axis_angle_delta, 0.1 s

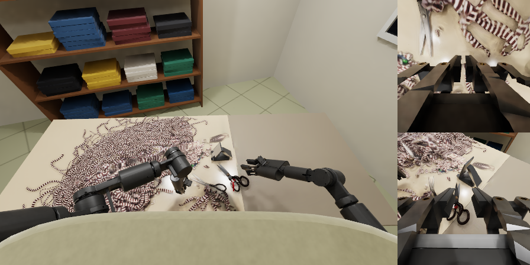R 544 -224 176, 53 49 -69, 67 -74 -1, 31. L 460 97 72, 0 -2 -100, -94 33 -1, 7. Base. Camera 120 0 944, 64 2 -77, 0 -100 -2

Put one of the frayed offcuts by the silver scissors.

right position: 0.0 0.0 0.0; rotation: 0.85 -0.50 -0.16 0.1; gripper: 3.2
left position: 0.0 0.0 0.0; rotation: 0.04 -0.61 -0.79 0.1; gripper: 0.4
base: 0.0 0.0 -1.1
